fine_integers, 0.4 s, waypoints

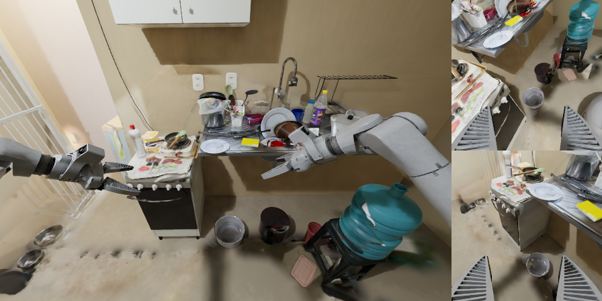R 576 -165 130, 45 54 -71, 77 -64 0, 119. L 534 387 114, 49 -52 -70, -84 -50 -21, 119. Base. Camera 53 26 567, 83 0 -56, -1 -100 -1
57631,-16489,12957,-23878,-11188,-9864,11918,53399,38747,11399,23065,-14572,11063,11867,0,0,0

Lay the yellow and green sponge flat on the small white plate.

57651,-16494,12973,-23892,-11215,-9959,11918,53434,38722,11409,23127,-14554,11053,11867,1998,-169,-71
